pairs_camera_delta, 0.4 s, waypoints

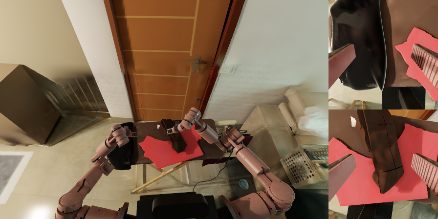R 84 150 1075, -8 23 97, 97 -18 12, 79. L -251 194 1093, -1 30 95, 100 -5 2, 80. Camera 1129, -1 -63 -78

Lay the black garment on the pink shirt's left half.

R: position x=-26 y=+31 z=+75 rotation rx=+1.9 ry=+3.2 rz=-13.6 grip=-38 | L: position x=+6 y=+30 z=+81 rotation rx=-5.4 ry=+0.8 rz=+1.0 grip=-26
